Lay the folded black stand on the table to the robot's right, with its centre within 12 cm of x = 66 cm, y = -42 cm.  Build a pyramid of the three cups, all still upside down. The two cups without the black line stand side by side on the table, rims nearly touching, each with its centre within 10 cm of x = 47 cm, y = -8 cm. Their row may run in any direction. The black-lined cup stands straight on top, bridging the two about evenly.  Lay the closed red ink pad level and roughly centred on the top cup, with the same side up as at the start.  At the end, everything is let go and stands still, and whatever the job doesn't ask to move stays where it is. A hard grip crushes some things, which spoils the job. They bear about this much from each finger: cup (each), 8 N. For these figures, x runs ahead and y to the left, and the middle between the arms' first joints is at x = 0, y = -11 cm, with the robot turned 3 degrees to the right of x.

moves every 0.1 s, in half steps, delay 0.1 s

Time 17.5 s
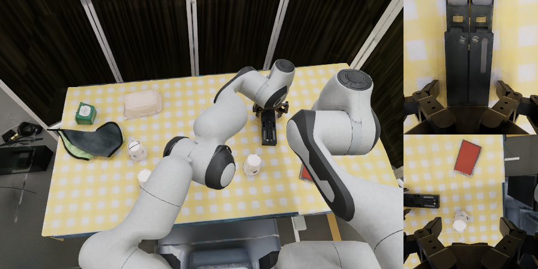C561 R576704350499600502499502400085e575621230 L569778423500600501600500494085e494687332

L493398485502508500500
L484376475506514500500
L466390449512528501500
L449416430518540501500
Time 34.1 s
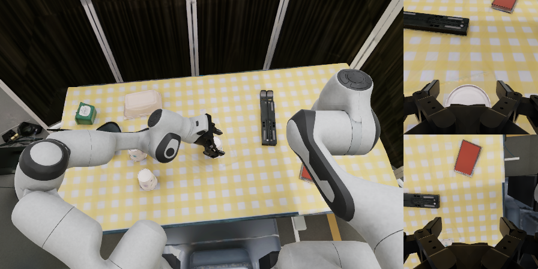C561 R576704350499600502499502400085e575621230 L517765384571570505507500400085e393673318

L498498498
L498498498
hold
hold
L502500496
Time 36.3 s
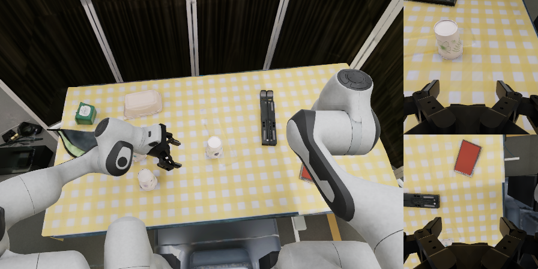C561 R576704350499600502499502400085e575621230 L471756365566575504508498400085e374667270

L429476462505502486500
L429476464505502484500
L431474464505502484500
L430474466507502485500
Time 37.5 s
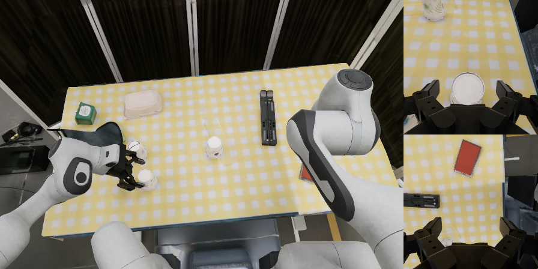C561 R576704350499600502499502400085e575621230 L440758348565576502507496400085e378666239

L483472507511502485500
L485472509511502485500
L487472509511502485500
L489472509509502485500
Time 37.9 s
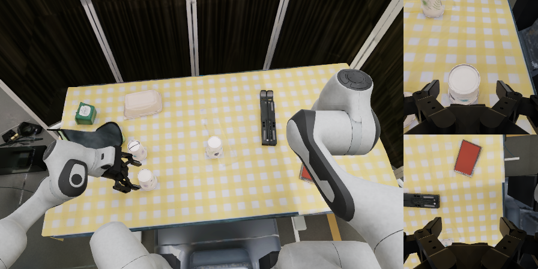C561 R576704350499600502499502400085e575621230 L437758347565576502507496400085e379666236

L489472509509502485500
L493470513511502485500
L499470516511502485500
L503470516511500485500
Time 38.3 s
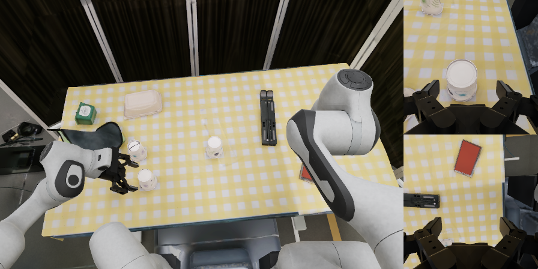C561 R576704350499600502499502400085e575621230 L435758346565576501507496400085e379666235

L505470516511500485500
L507470517511502485500
L507470517511502485500
L505476516509500487500
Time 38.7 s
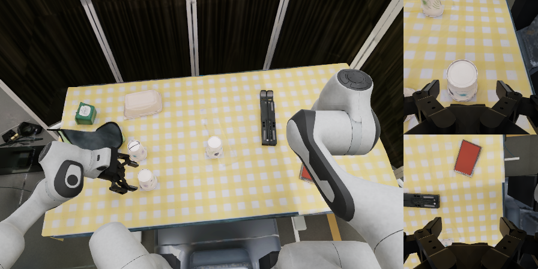C561 R576704350499600502499502400085e575621230 L435756346567574502506497400085e379667234

L503482512507500489500
L503490508505500492500
L504496504
hold
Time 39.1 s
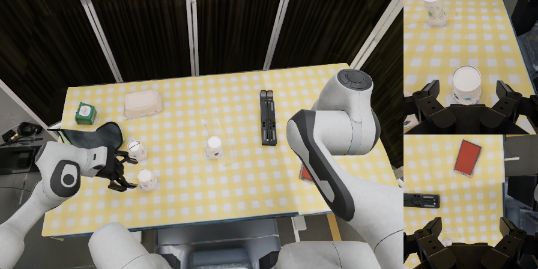C561 R576704350499600502499502400085e575621230 L436754348571570505507501400085e379670233

L500506498
L498508496
L498508496
L498508496
L498508498
L498506498
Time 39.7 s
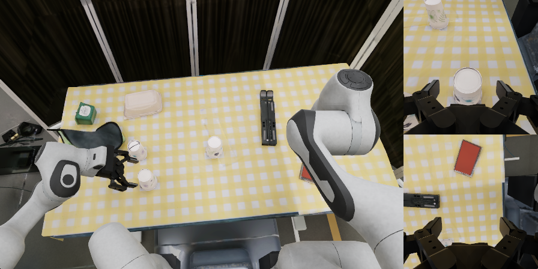C561 R576704350499600502499502400085e575621230 L436754348571570505507501400085e378671232

L498506498
L498504498
L498504498
L516518501
L536532503
L534532505
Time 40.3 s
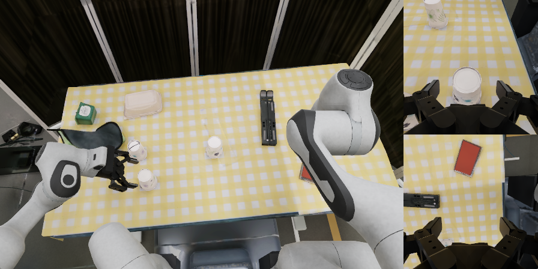C561 R576704350499600502499502400085e575621230 L437755348572570504506500400085e378671233

L542536505
L538534507500498506500
L536534507502498506500
L528526504500496506500
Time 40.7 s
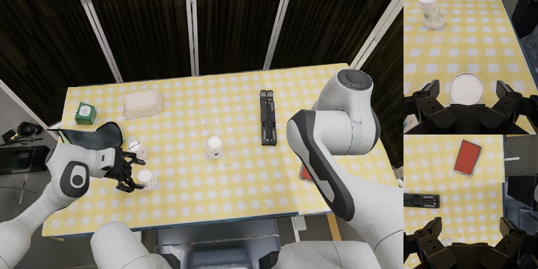C561 R576704350499600502499502400085e575621230 L443760348572569503505500400085e376671238

L524522504500496506500
L520520504500496506500
L518518505500496506500
L518518505500496506500
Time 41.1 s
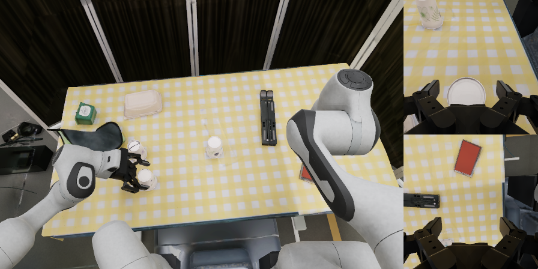C561 R576704350499600502499502400085e575621230 L446762349572569503504500400085e375671241

L520518506500496506500
L520518506500494506500
L520518504500494506500
L516514503500496506500
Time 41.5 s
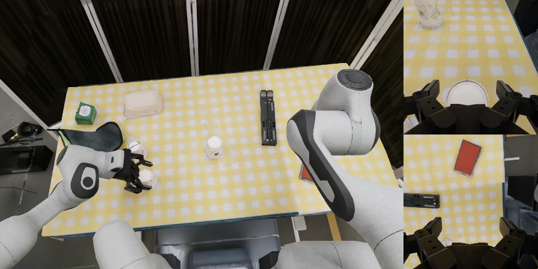C561 R576704350499600502499502400085e575621230 L448764349572569503505500400085e375672243

L510508503500496506500
L506506502500496506500
L504504502500494506500
L504504502500494506500
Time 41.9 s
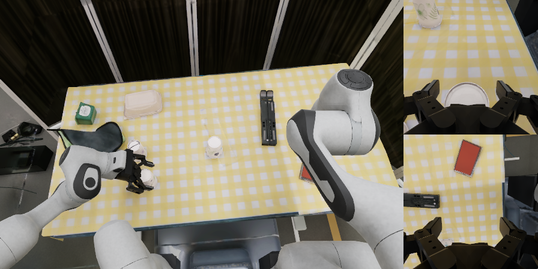C561 R576704350499600502499502400085e575621230 L449765349572570503504499400085e374671244

L504504502500496506500
L506502500
L504500500
hold
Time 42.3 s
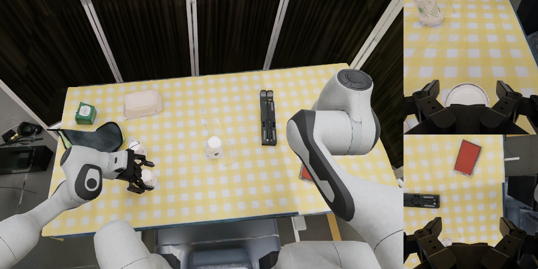C561 R576704350499600502499502400085e575621230 L449765349570571504506499400085e374671244

hold
hold
hold
L500500502500500500463
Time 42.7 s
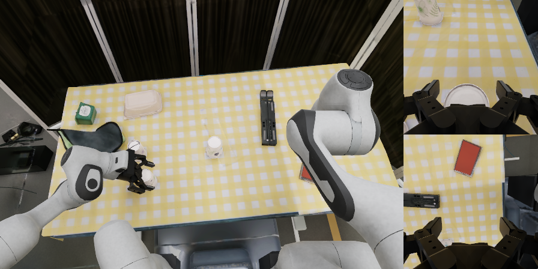C561 R576704350499600502499502400085e575621230 L449766349570571504506499400085e375671244

L500500502500500500463
L500500502500500500463
L500500502500500500477
L500500502500500500492
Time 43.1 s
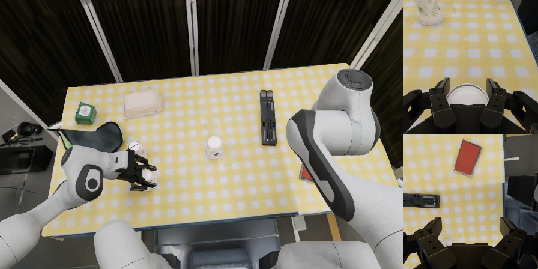C561 R576704350499600502499502400085e575621230 L449766349570571504506499400048e375671244

hold
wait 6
L498478500
L498456500
L498434500
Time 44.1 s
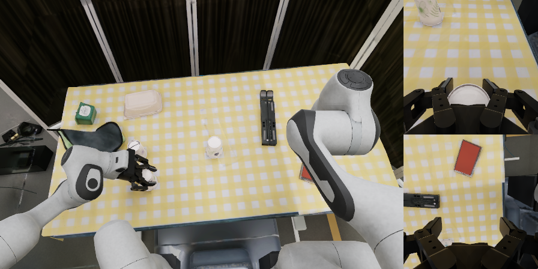C561 R576704350499600502499502400085e575621230 L449764350569572504506500400047e375670244

L498420494
L501436486
L504458480498500494500
L506478478498498494500
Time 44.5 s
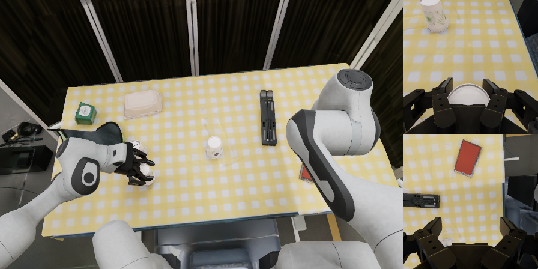C561 R576704350499600502499502400085e575621230 L448756352568574505506501400047e376668242

L508486479497500492500
L507488483497500492500
L507488485497500492500
L505488488
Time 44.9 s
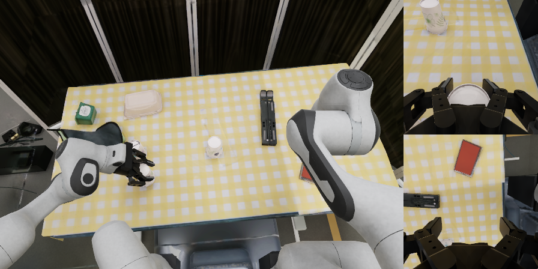C561 R576704350499600502499502400085e575621230 L449755350569572504507499400047e377668240

L501490490
L500494494
hold
hold
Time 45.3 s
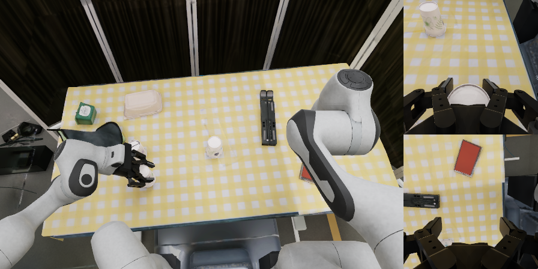C561 R576704350499600502499502400085e575621230 L449754349570571504507499400047e377668239

hold
hold
hold
L522502522
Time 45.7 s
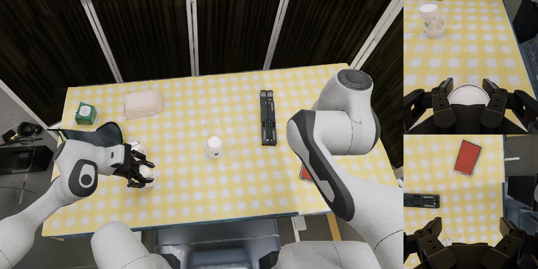C561 R576704350499600502499502400085e575621230 L449754349570571504506500400047e377668240

L545502542
L564502557
L577504570
L578508578
L570510578
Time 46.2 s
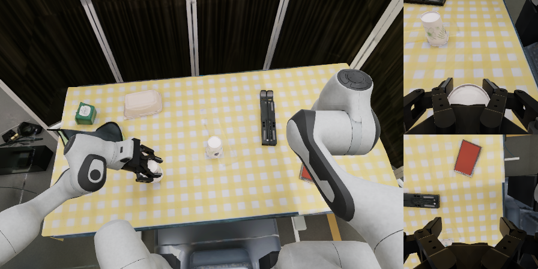C561 R576704350499600502499502400085e575621230 L460753356571570504504501400047e374668250

L566512578498494504500
L562514577498494504500
L558514573498494504500
L560516575498494504500
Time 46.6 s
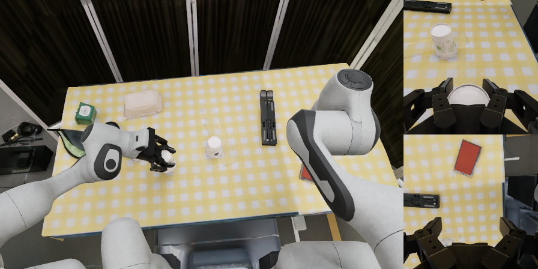C561 R576704350499600502499502400085e575621230 L471753365571570503504501400047e373668267

L564514577498494504500
L562514575498494504500
L568520572498494504500
L569526570498494504500
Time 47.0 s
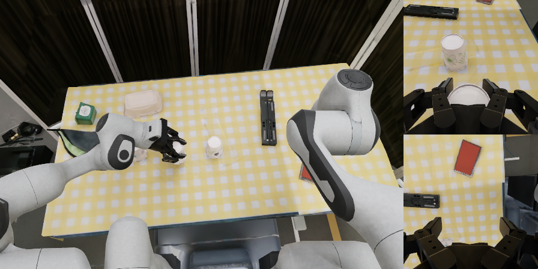C561 R576704350499600502499502400085e575621230 L481753374572570504504501400047e375668281

L557528559498494504500
L551538544498494504500
L541542533498494504500
L534544525498494504500
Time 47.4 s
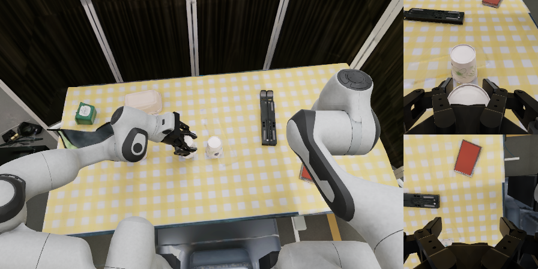C561 R576704350499600502499502400085e575621230 L491756380572570503504501400047e379669294

L527544518498494504500
L523540516498494504500
L519536516498494506500
L517532513500494506500
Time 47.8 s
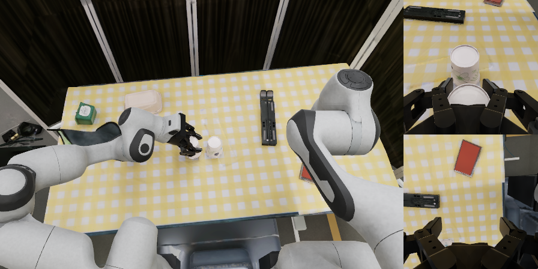C561 R576704350499600502499502400085e575621230 L494760381572570503504500400047e381670299

L517528513500494504500
L511524513500494506500
L509526513500494506500
L507528513500494506500
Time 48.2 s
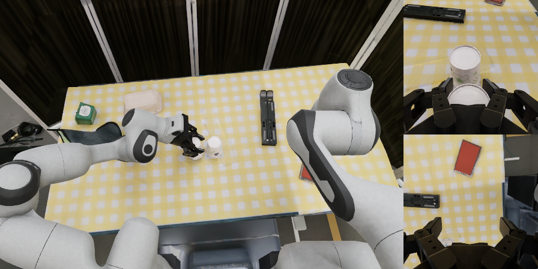C561 R576704350499600502499502400085e575621230 L496762381572569503504499400047e382671302

L507530513502494506500
L507526511502496506500
L505522510502496506500
L503516510500496506500
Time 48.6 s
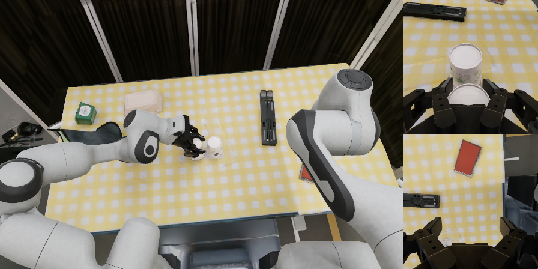C561 R576704350499600502499502400085e575621230 L497764381572570503504499400047e383671303

L501514512502496504500
L501514510500496504500
L501514510500496504500
L503514508
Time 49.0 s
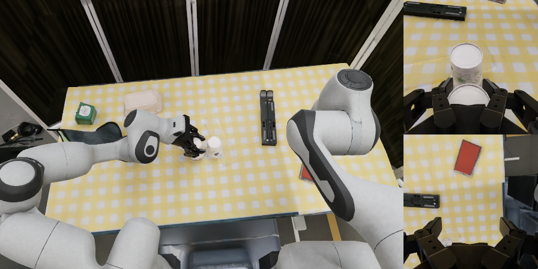C561 R576704350499600502499502400085e575621230 L497764382571570503505500400047e383671304

L504510506
L504506504
hold
hold
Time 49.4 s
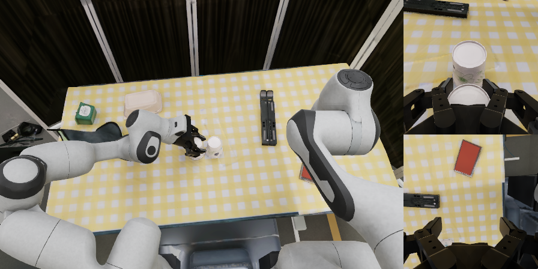C561 R576704350499600502499502400085e575621230 L498765383570571504506500400047e384671305

hold
hold
L498500498500500500538
L498500498500500500538
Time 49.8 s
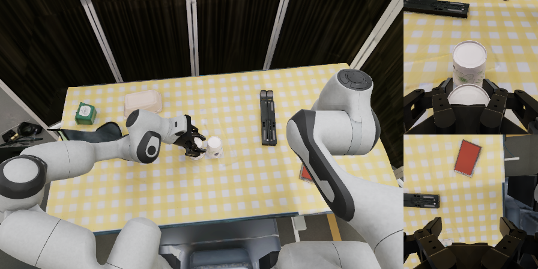C561 R576704350499600502499502400085e575621230 L498765383570571504506500400047e384671305

L498500498500500500537
L500498500500500500526
L502496500502500500514
L502496500
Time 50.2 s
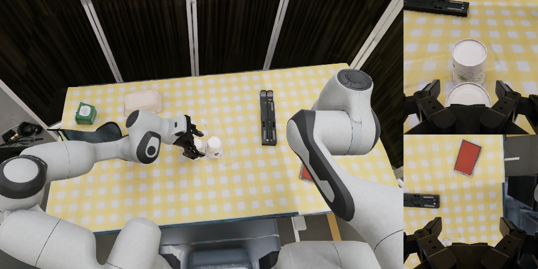C561 R576704350499600502499502400085e575621230 L497766383570571504506500400085e384671305

L502496498
L502496498
L502498496
L502498496
L502498496
L502498496
L502498496
L484470497
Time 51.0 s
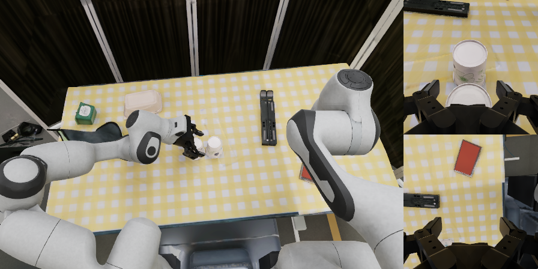C561 R576704350499600502499502400085e575621230 L498766383570571505506500400085e383671304

L468442497
L440422495
L417416489
L397442484
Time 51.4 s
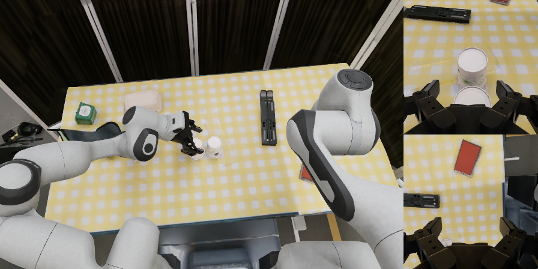C561 R576704350499600502499502400085e575621230 L493756384570571506507502400085e381669299

L391466479
L399486478496502498500
L405496478496504496500
L409496481496506494500
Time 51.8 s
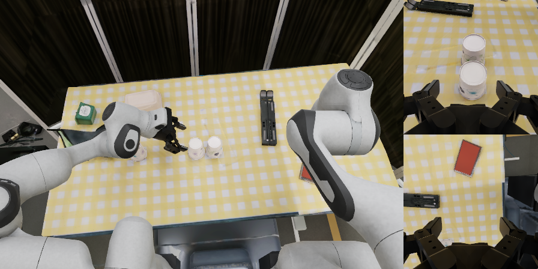C561 R576704350499600502499502400085e575621230 L477753383568573507509501400085e377667286

L413494485499506492500
L410492491499506492500
L408490495499506490500
L410488497501506490500
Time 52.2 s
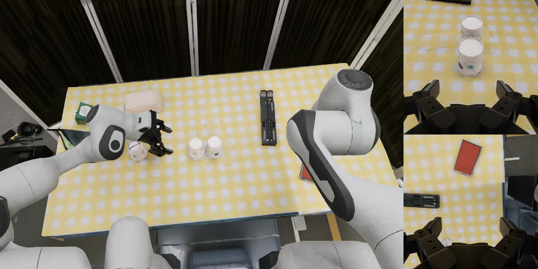C561 R576704350499600502499502400085e575621230 L463755381566575506509500400085e375667277

L410486497501506488500
L412484497501506488500
L414484497501506486500
L414484499501504486500
